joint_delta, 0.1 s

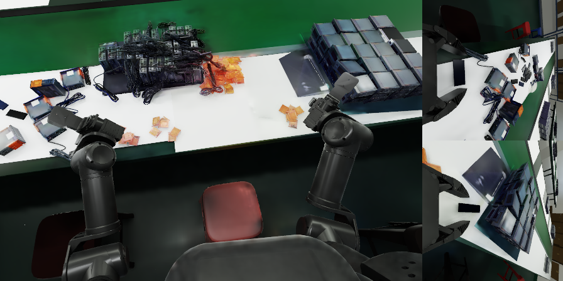R joints -22 -1 -23 -103 -36 66 -56, 533 -464 30, 47 -55 -69, -76 -65 0, 65. L joints -25 10 2 -87 56 28 88, 537 433 14, 25 68 -69, 94 -34 0, 87. Camera 140 24 734, 42 -6 -91, -15 -99 0

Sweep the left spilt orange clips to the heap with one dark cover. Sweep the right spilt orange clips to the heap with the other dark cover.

R495500512529495465477485 L490493500524492482498501
